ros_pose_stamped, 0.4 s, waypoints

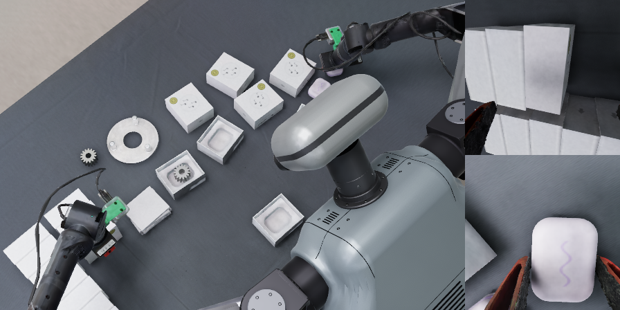R 422 -431 18, 30 -15 -94, -45 -90 0, 46. L 419 374 145, 25 1 -97, -97 -6 -25, 91. Camera -81 399 1390, 32 -28 -90, -66 -75 0
right_pose: {position: {x: 0.4219, y: -0.4314, z: 0.0178}, orientation: {x: 0.959, y: -0.225, z: 0.167, w: 0.041}}
right_gripper: {position: 0.0463}
left_pose: {position: {x: 0.4189, y: 0.3743, z: 0.1452}, orientation: {x: -0.722, y: 0.680, z: -0.087, w: 0.091}}
left_gripper: {position: 0.0914}

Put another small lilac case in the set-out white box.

right_pose: {position: {x: 0.4230, y: -0.4307, z: 0.0432}, orientation: {x: 0.959, y: -0.225, z: 0.166, w: 0.041}}
right_gripper: {position: 0.0000}
left_pose: {position: {x: 0.4188, y: 0.3744, z: 0.1451}, orientation: {x: -0.721, y: 0.681, z: -0.088, w: 0.092}}
left_gripper: {position: 0.0913}
